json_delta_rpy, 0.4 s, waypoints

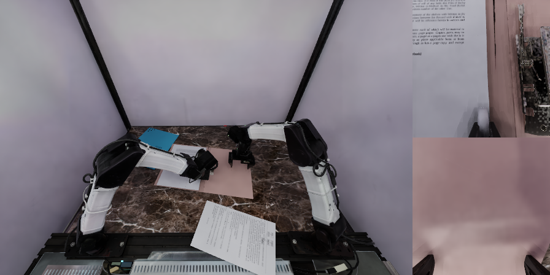R 364 -176 14, 1 0 -100, -14 -99 0, 85. L 324 36 19, 61 -7 -79, -14 -99 -2, 8. Camera -165 3 675, 76 0 -65, 0 -100 -1

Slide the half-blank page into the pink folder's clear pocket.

{"right": {"position": {"x": -16.5, "y": -7.3, "z": -23.9}, "rotation": {"roll": -2.5, "pitch": 4.5, "yaw": 0.5}, "grip": 0.89}, "left": {"position": {"x": 0.0, "y": -0.8, "z": 0.9}, "rotation": {"roll": -0.1, "pitch": -0.4, "yaw": 0.0}, "grip": 0.23}}
